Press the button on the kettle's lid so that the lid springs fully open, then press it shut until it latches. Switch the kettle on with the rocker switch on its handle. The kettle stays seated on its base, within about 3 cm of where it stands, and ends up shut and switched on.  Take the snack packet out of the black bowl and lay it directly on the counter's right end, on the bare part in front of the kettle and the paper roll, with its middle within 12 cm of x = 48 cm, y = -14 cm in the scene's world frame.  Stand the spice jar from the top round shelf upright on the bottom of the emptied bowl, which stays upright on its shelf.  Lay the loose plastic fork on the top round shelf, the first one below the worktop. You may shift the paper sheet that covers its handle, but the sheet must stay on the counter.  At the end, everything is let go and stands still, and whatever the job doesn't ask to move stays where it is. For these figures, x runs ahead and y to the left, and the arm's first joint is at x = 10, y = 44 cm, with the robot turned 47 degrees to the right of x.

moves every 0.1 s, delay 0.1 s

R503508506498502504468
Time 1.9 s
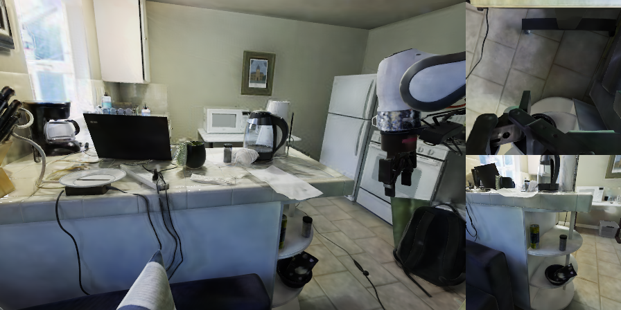C516 R612560389519598493417512446088e663461298

R505517512496503507468
R510532524492506514471
R514544532488508519481
R517556541485510524491
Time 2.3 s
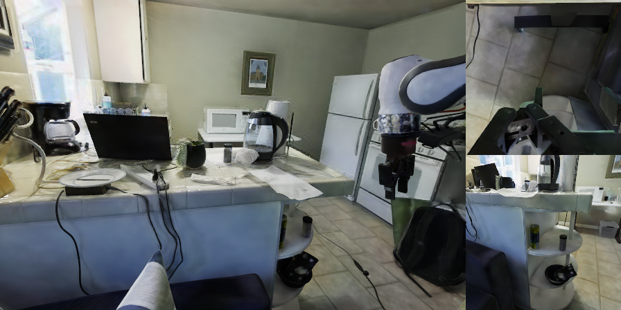C516 R613565393512599489415504448060e662459302

R519562546484512526500
R520567549486512525500
R521568552488512524500
R521569555493511521500
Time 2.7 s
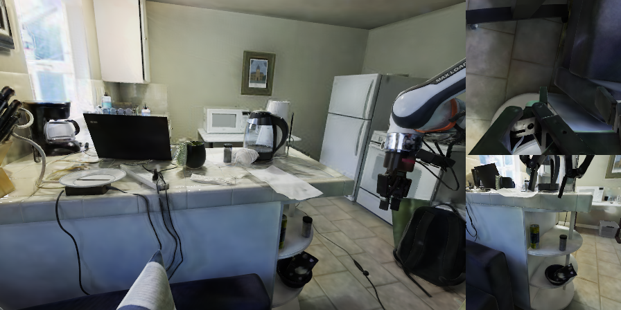C516 R619582403482595476412473460055e657455321

R522570556496511520500
R523573556500511517500
R525574555503511515500
R526576554507511513500
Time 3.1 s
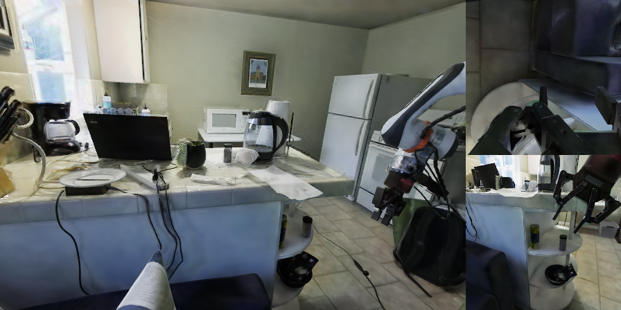C516 R624600416457587477417452474055e648457349

R526577553509511513500
R523577553511512512500
R519577553512513512500
R513577554512514512500
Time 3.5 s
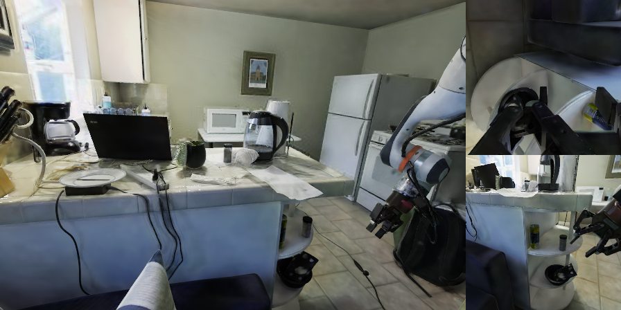C516 R632624432442581494421442481055e643471376

R508576555512514512500
R503575556512515512500
R499574557512516512500
R496573558512517512500
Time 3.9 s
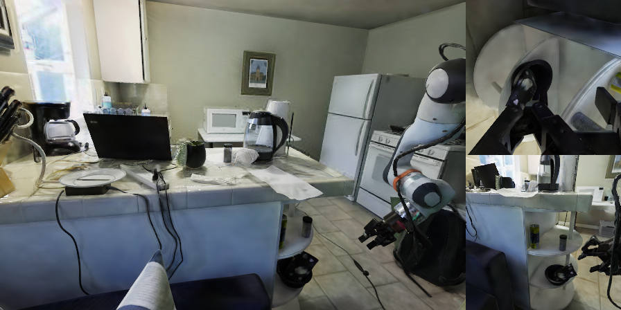C516 R634642444435575511424436486055e645487393

R494573558513518511500
R493573559513519511500
R492573559513519511500
R493570557513518510500
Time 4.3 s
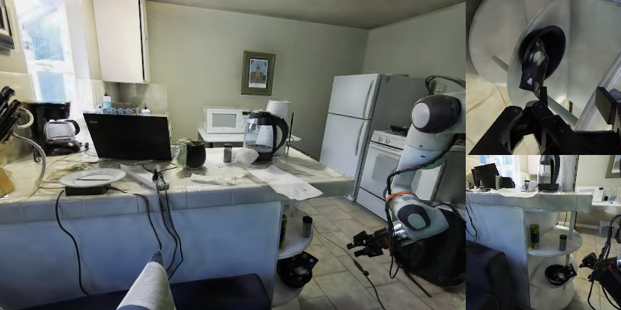C516 R632662458432566532429430493055e651508404

R494568555512518510500
R495560549511516508500
R496553544510514507500
R498540536509511506500
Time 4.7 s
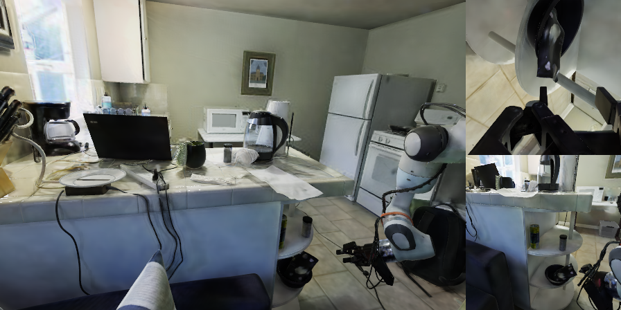C516 R629682473434555551435424498055e655531408

R499531530507509504500
R501518522506506503500
R502509515504503502500
R502503510503502501500
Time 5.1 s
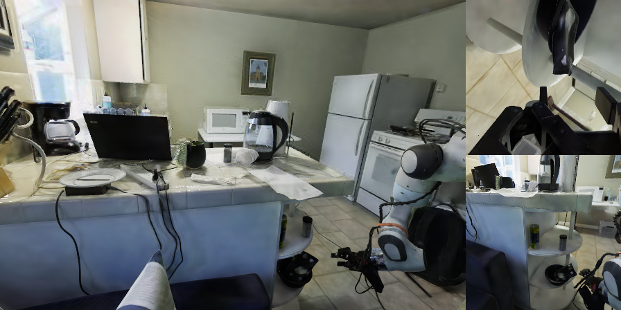C516 R629689478436551557437422500055e656542408

R502500507503501501500
R501499505
R501500504
R501501502
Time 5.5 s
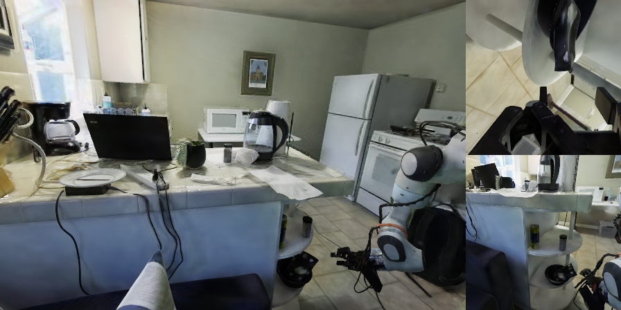C516 R629689480436550558437422499055e657544408

hold
hold
hold
hold
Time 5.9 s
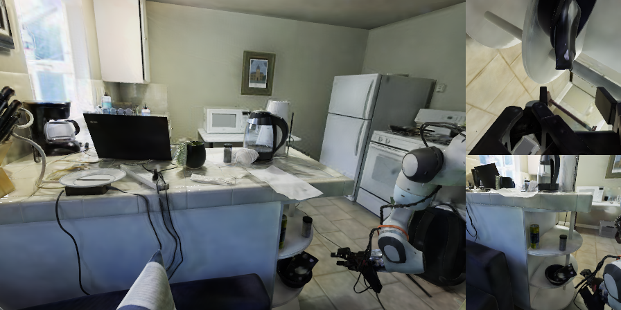C516 R629690480436549559438422498055e657545408

hold
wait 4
R493508504499501499500
R486517509499502498500
R475529516498503497500
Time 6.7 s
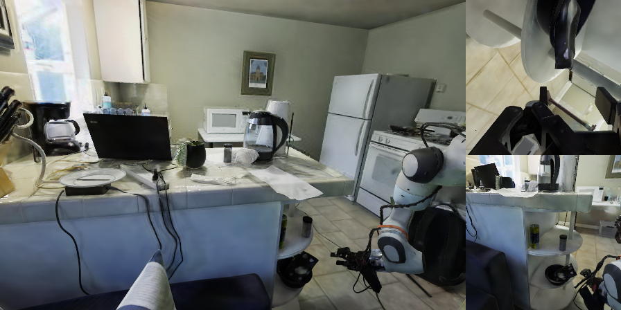C516 R629690481436548560438421498055e657546408

R466541520497503496500
R462542522497502496500
R461540524497502496500
R466532524497502497500
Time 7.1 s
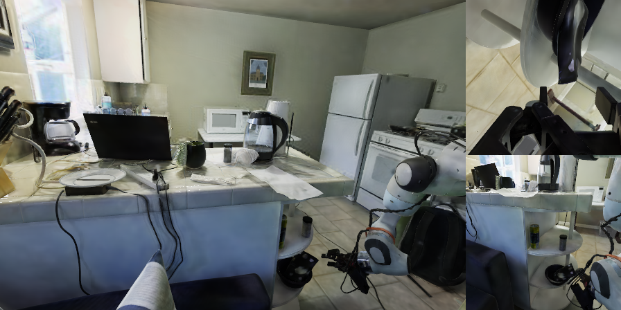C516 R619697486439550562437423500055e652554407

R471525525497502498500
R477518523497502499500
R481514521498502499500
R489511515
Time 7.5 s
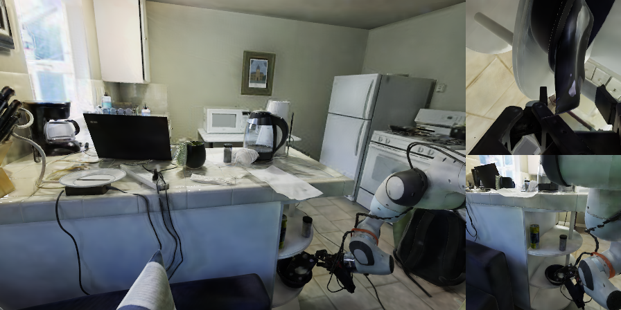C516 R609703492440551562436423500055e645564404

R495510509497501499500
R499509504497501499500
R501507502497501499500
R501506501497501499500
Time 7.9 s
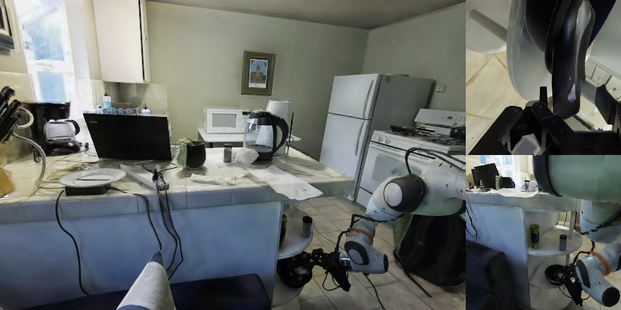C516 R607704494440550562436423500055e643567403

R501506500497501499500
R500505500497500499500
R499503499
R499502499
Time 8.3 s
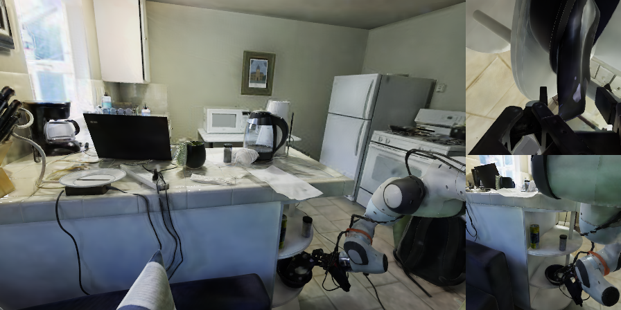C516 R608705495441552562436424503055e643568402

R499501498
hold
hold
hold
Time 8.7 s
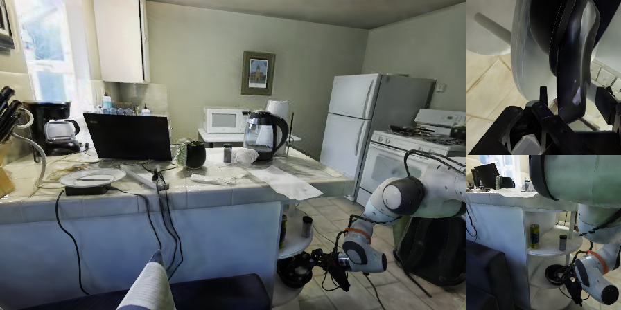C516 R607705495441553561435424503055e642568402

hold
hold
hold
R500499500500500500460
R500499500500500500460
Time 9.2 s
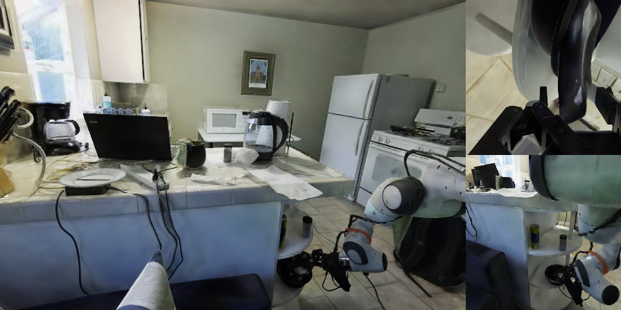C516 R608706495441553561435424502052e642568402

R500499500500500500460
R500499500500500500460
R500499500500500500468
R500500499500500500477
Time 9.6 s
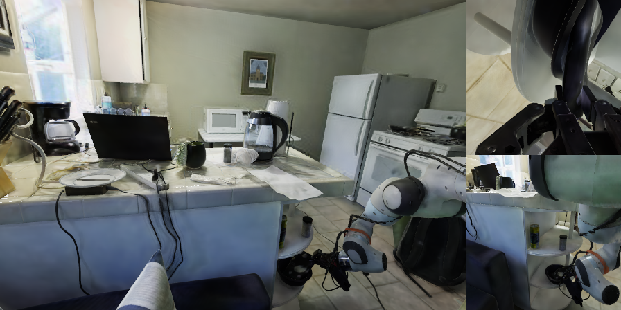C516 R607705495441552561435424502022e642568402

R502504495499500499481
R503504495499500499481
R503504495499500499481
R503504495
R503504495
R503504495
R503504495
R503493495500500500490
R503481495501500501490
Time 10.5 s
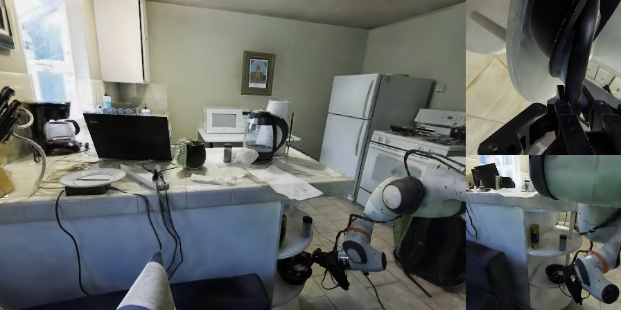C516 R607704496440552561436423502019e642567402

R509464492503501502490
R515449490504501504490
R530438484505502505490
R541431479505504507490
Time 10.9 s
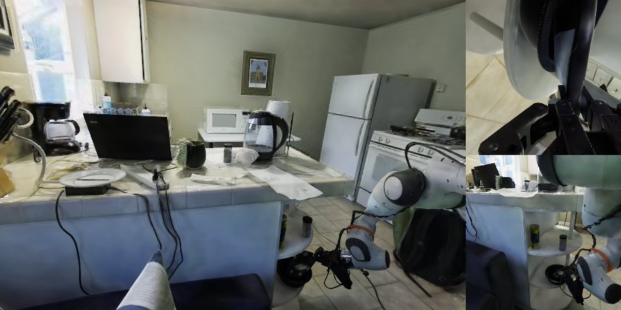C516 R610698493439551561437422502017e646558405

R545432476505504507490
R543436474504504507490
R531445477504502506490
R520453481504501505490
